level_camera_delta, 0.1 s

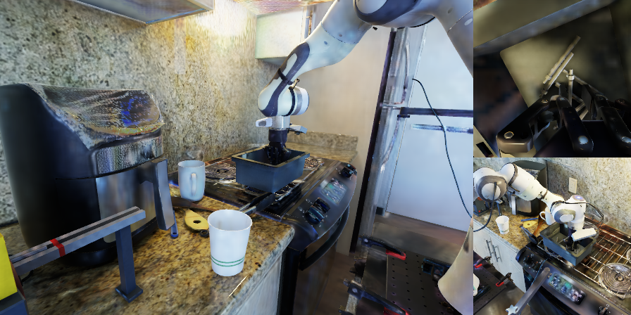R 173 279 906, 3 100 -2, 50 -3 -87, 23. Camera 319, 1 25 97, 100 -3 0

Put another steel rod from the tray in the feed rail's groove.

R498505500501500502500
